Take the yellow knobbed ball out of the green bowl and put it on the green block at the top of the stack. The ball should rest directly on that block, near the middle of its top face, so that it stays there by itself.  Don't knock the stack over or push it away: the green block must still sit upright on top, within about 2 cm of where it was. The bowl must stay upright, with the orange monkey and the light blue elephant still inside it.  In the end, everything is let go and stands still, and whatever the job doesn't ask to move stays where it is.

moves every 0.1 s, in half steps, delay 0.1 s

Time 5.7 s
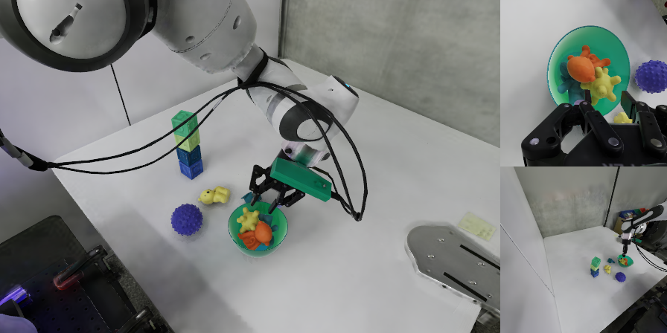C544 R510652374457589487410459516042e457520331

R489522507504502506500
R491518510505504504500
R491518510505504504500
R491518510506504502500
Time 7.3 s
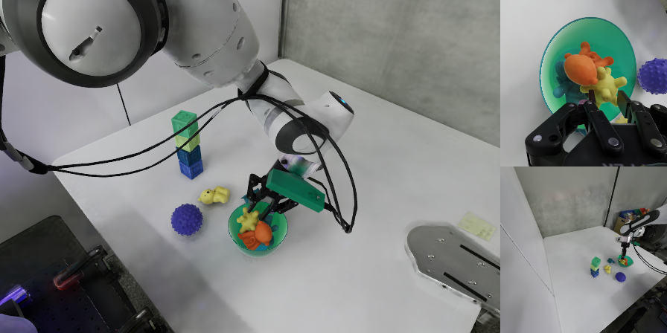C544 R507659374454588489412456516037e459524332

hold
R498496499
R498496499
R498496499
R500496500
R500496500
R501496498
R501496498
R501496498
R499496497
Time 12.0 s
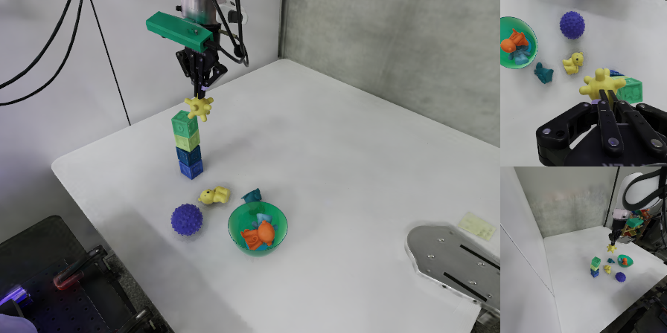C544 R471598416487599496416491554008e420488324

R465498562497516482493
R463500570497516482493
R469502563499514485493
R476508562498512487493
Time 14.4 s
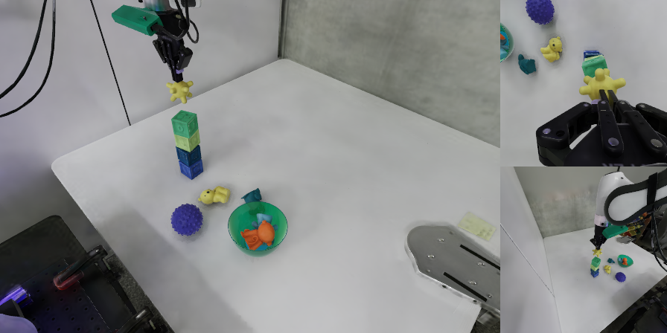C544 R455600439502600498426503567008e414493333

R498494493
R496496494
R496496494
R497498495
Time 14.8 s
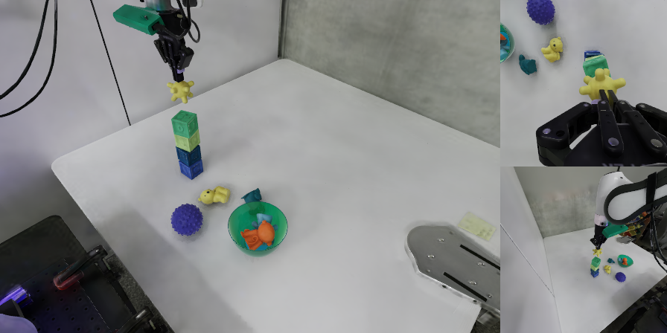C544 R456600438502600497426503567008e415493333

R497498495
R499498496
R499496497
R499496497
R497518495
R497534495502500501493
R497544495
R498550499506500502493
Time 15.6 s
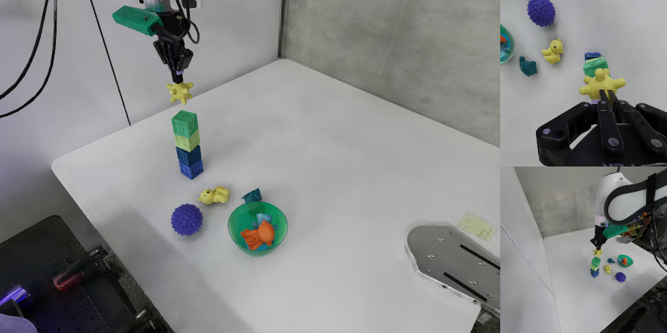C544 R455601437501600496426504567008e415493333

R499550504506500502493
R500546506506500502493
R499540508506500502493
R501532511508500502493
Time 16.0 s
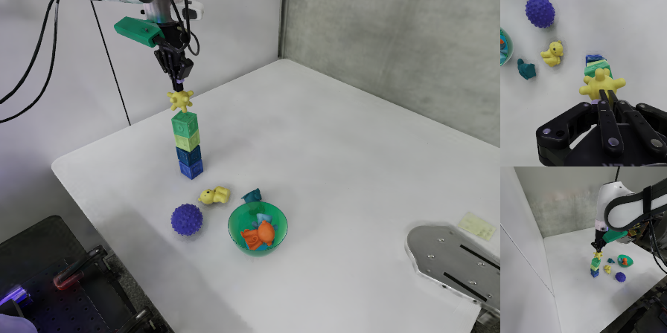C544 R455606436501600496426504567008e415494334

R499530510508500502493
R499530510506500502493
R499532510506500502493
R499530510506500502493
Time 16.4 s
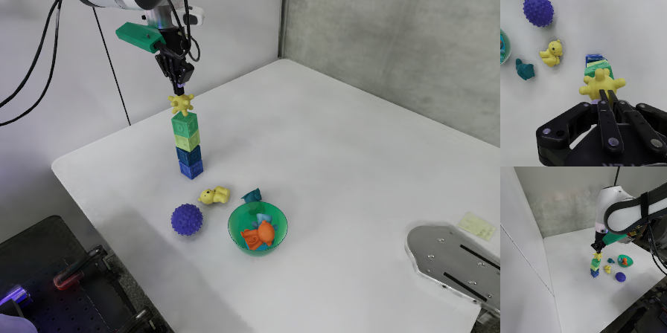C544 R455609436501600496426504567008e415495335

R499526510506500502493
R499520510506500502493
R499516510506500502493
R499514510506500502493
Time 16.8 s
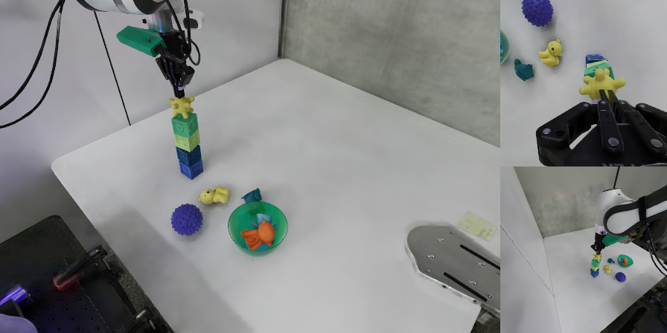C544 R455610436502600497426504567008e416495336

R498514508
R498510506
R499506502
hold
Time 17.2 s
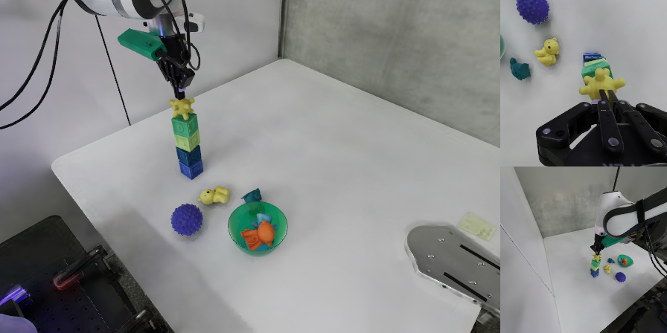C544 R455612437501600499426502567008e416496336

hold
hold
R500498500500500500530
R500496500500500500530
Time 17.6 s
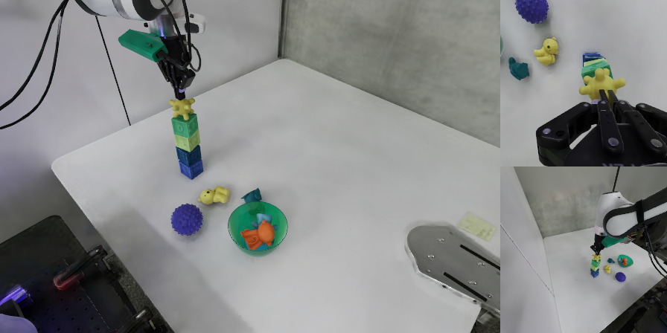C544 R455612437501600499426501567009e416496336

R500496500500500500528
R500496500500500500518
R498466499500500500540
R498436499500500500540
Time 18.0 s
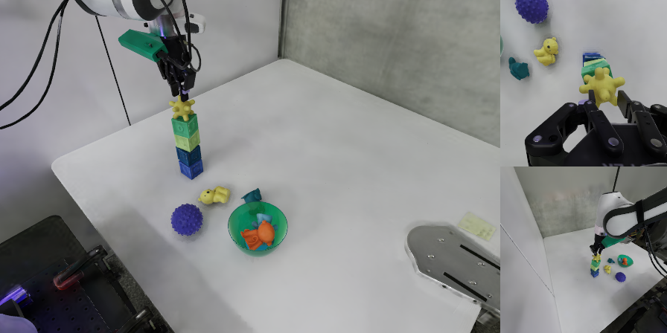C544 R455612437501600499426501567037e416495336

R498394499500500500540
R497364495497500501540
R498390493497500501532
R499430489496500501523
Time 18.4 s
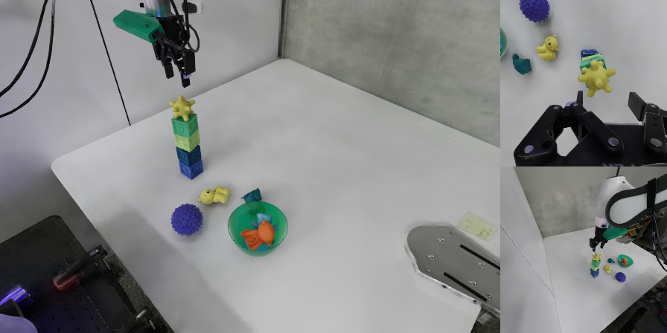C544 R455599439501600501426500567070e415493332

R499474489494500500514
R501500490494500500505
R502506492494500500500
R502506492
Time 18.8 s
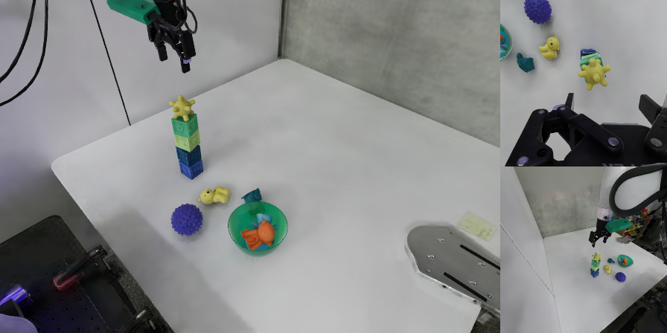C544 R455593438500600501426499567088e414490329

R504504495
R504500499
R506498502
R505498504
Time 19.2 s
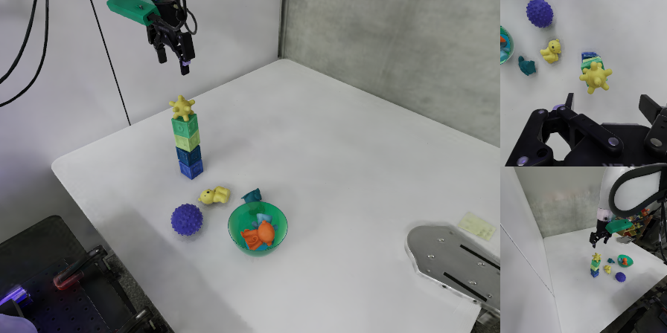C544 R454594437500600499426500567088e414491330

R505498504
R506500502
R504500501
hold
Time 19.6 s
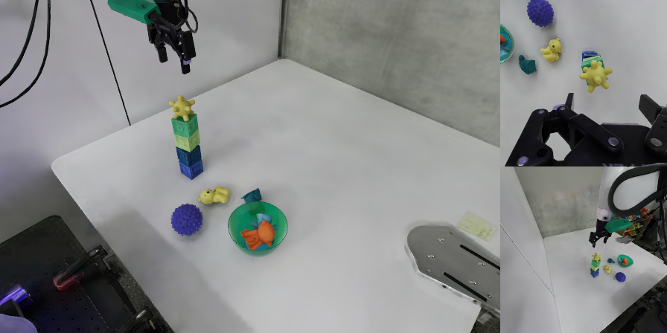C544 R455593438500600499426501567088e414491330

hold
hold
hold
hold
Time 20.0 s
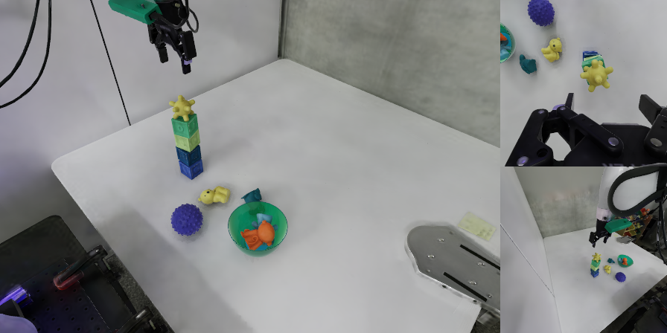C544 R455593438500600499425501567088e414491330

hold
hold
hold
hold
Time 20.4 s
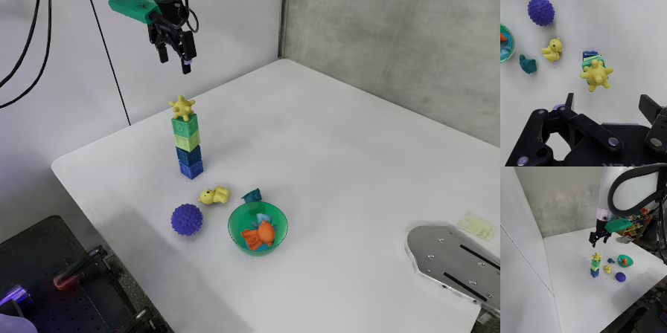C544 R455593438500600499425501567088e414491330

hold
hold
hold
hold
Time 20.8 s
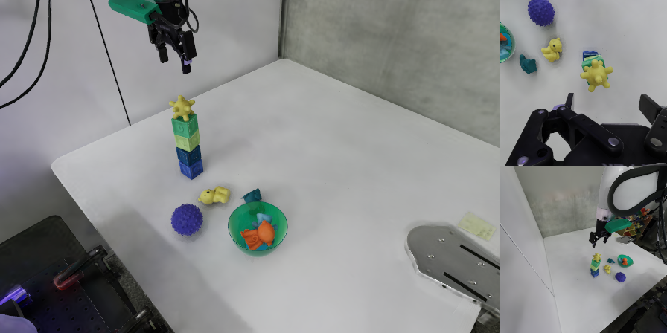C544 R455593438500600499426501567088e414491330

done
